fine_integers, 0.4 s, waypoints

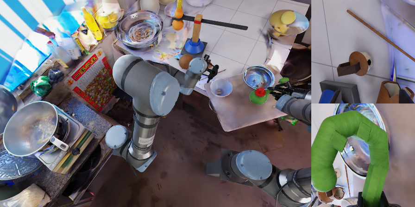R 431 -446 130, 49 62 -61, -56 -31 -77, 24. L 565 -69 106, 60 -15 -79, -72 34 -61, 75. Camera -108 3 973, 38 19 -91, 21 -97 -11
43111,-44554,13018,-20047,9925,-2316,2394,56505,-6900,10606,-14457,21781,-6729,7510

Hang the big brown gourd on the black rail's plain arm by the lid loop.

43159,-44606,13009,-20053,10071,-2214,23,55760,2149,10206,-11385,21330,-5337,7499
